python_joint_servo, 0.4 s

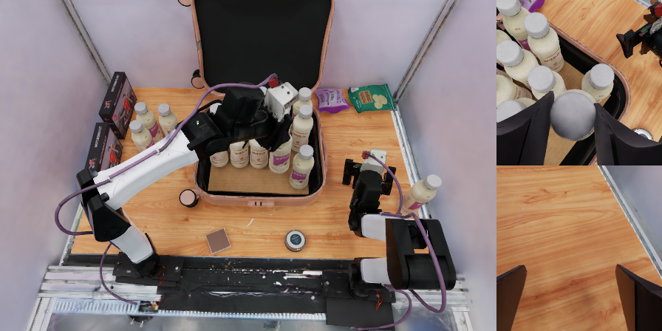R joints 4 77 13 49 23 -6, 339 -349 92, 92 -32 -24, -27 -94 20, 87. L joints -51 91 95 -31 0 1, 296 -55 330, 56 -70 -44, -78 -63 0, 39. Camera -189 -25 961, 51 6 -86, 10 -100 -2
right.servo_j([0.075, 1.345, 0.223, 0.864, 0.396, -0.111])
right.gripper.move(0.087)
left.servo_j([-0.898, 1.582, 1.666, -0.538, -0.005, 0.016])
left.gripper.move(0.039)

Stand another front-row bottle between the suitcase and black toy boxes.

left.servo_j([-0.739, 1.248, 1.655, -0.684, -0.020, 0.007])
left.gripper.move(0.024)
